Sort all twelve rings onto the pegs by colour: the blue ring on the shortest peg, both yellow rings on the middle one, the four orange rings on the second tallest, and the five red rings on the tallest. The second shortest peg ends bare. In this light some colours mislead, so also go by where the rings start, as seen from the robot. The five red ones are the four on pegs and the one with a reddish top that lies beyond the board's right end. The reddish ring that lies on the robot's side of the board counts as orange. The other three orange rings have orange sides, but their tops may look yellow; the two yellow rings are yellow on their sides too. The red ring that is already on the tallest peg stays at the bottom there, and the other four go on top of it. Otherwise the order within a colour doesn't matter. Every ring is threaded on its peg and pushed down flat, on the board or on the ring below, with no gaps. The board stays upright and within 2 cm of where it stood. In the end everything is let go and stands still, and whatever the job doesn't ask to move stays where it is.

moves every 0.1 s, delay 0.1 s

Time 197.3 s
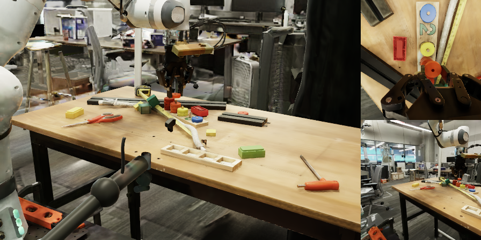C518 R496593603500600499418499443036e435496505

R503507508
R503506508
R503506508
R502506507
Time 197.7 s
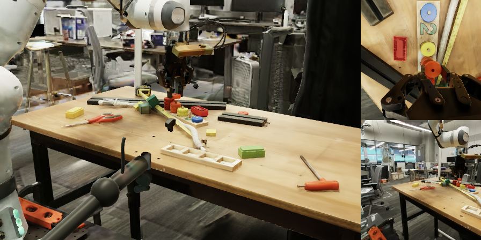C518 R496594604500600499418499443036e435496505

R501504506
R501502504
R501500503
R502498502
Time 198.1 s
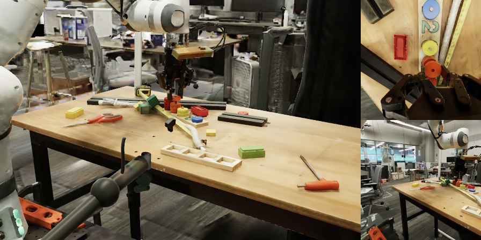C518 R496595605500600500418500443036e436497506

R502498502
hold
hold
hold
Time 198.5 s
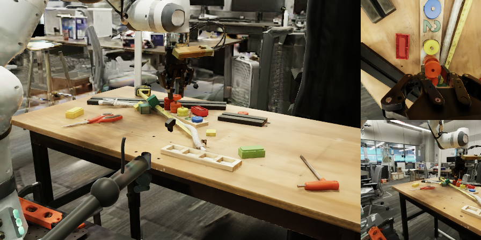C518 R497595606501600501418501443036e436497506

hold
R499500498
R499500498
R499499498
R499499498
R499499498
R499499498
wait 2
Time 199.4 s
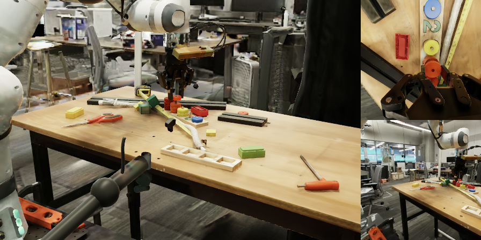C518 R497595605500600500418500443036e436497506

hold
R500501500
R500503500
R500504500
R500505500
R500505500
R500506500
R500506500
R500505500
R500505500
R500504500
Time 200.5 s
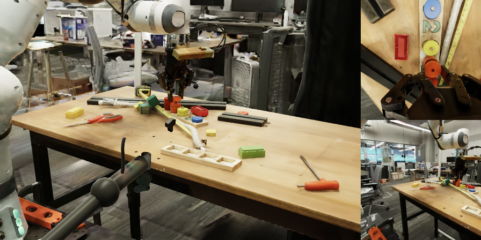C518 R496596605500600500418500443036e436497506

R500504501
R500504501
R501504501
R501503501
R501503501
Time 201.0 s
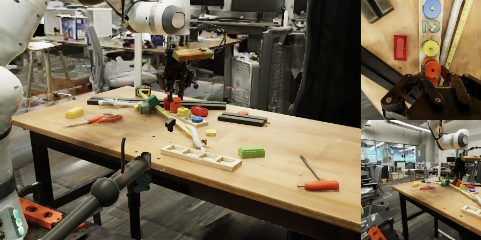C518 R496597605500600499418499443036e436498506

R501504501
R501504501
R501505501
R501505501
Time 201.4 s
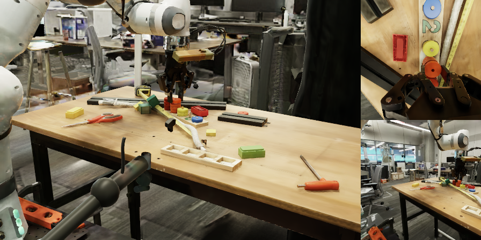C518 R496598605500600499418499443036e436498507

R501505500
R501503500
R501502500
hold
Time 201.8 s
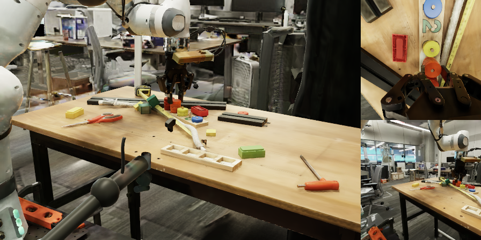C518 R496599605500600499418499443036e437498507

hold
hold
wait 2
R500501498
R500501498
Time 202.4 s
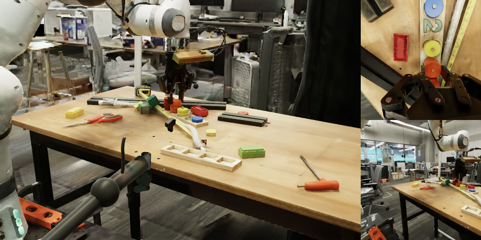C518 R496599605500600500418500443036e437498507

R500501498
R500501498
R500501498
R500501498499500500515
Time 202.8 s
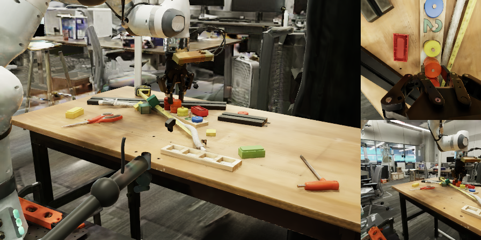C518 R496599605500600500418501443036e437498507

R500501498499500500515
R500501498499500500515
R500500499500500500508
R501497501
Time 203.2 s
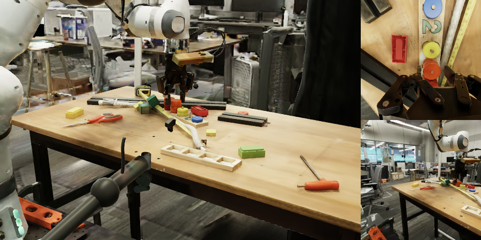C518 R496600605500600500418500443051e437498507

R501496502
R500496502
R500496501
R500496501
R500496501
R500497501
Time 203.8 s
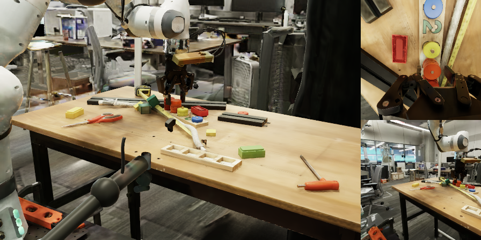C518 R496600605501600500418500443051e436498507

R499490499500501501500
R498483498500502501500
R506473498501509500500
R514466497502516500500
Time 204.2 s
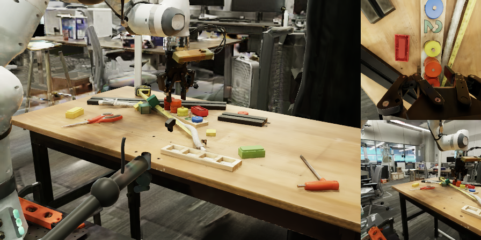C518 R497597606502600501417502444051e436497506

R528472497504520500500
R537481498504522500500
R531492498504518502500
R534500501504519502500
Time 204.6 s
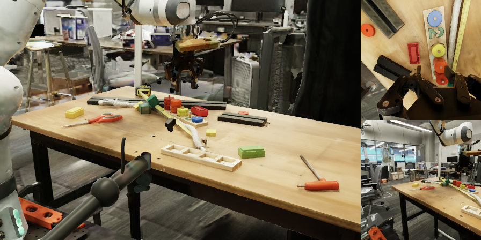C518 R507587604506600505407508463051e436496505

R537505505505520503500
R533508507505517503500
R537509509506518502500
R542509510507519502500
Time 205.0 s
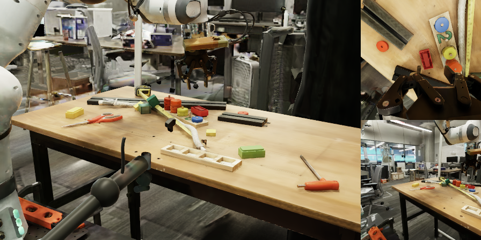C518 R516586604507599507403509479051e439498505

R537508511506517502500
R540508511507518502500
R544508511508519502500
R538508511507516502500
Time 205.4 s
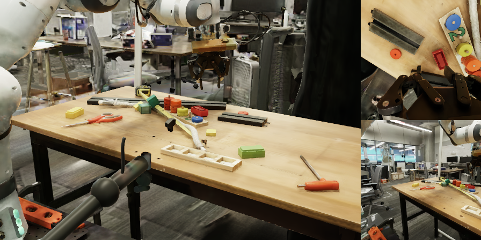C518 R528586604509599511400509500051e444505507

R541508511507517502500
R544508511508519502500
R538508510507516503500
R540511509507517503500
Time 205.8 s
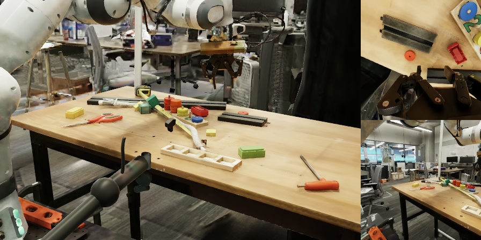C518 R539586605512598515402509516051e448511508

R540513509507517504500
R536514508507516504500
R529520508507514503500e520562508
R522524507506512503500
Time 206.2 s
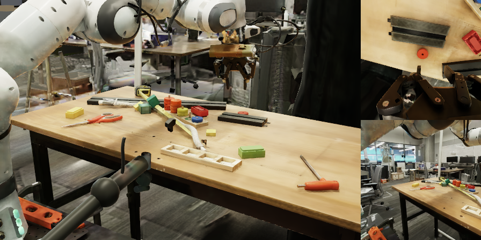C518 R550587606514597519406507533051e453522510

R515524506505511503500e511543505
R512521506505509502500
R510518505504507502500
R508513504504505502500e506526502
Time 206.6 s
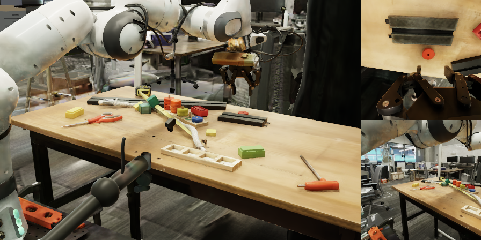C518 R554593607514597521410504543051e456531511

R506512504504504501500
R504514502503504502500
R503515502503505501500e502505499
R502517502503505502500
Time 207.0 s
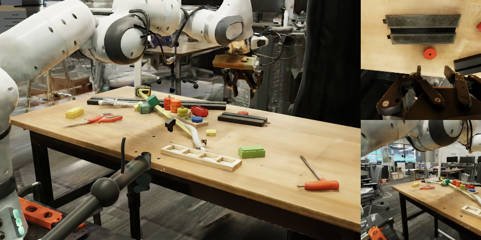C518 R555595608515596522412503547051e456533511

R501516501503504502500
R500513500502502502500
R500510500
R500508500
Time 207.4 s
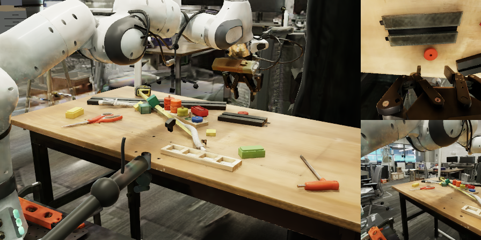C518 R556597608516596523414502550051e456533511

R500507500
R500507500
R500507500
R500506500
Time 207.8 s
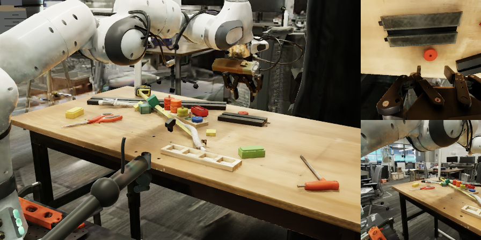C518 R556597608515596524414501551051e457534511

R500504500
hold
hold
hold
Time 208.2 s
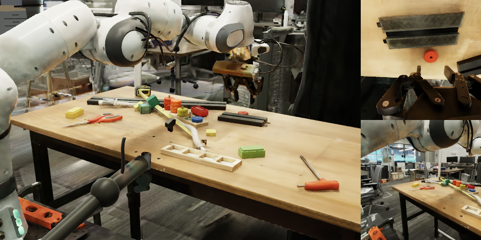C518 R556599608514596524414500551051e457534511

hold
R499503500
R499507500
R498513499
R498516499
R498513499
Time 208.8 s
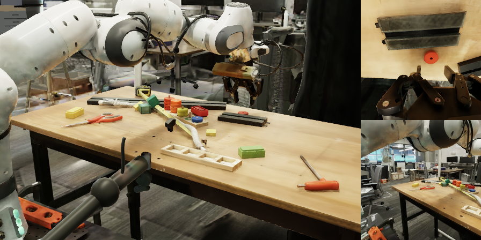C518 R556602608514596524414500551051e457534511

R498512500
R499510500
R499509500
R499509501
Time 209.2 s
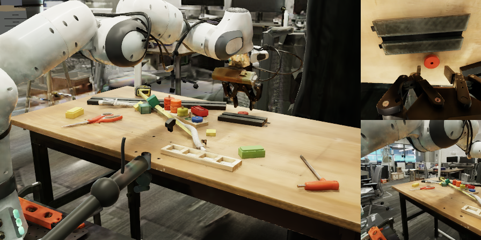C518 R555605608514596524414500551051e457534511

R500509501
R500509501
R500508501
R500507501
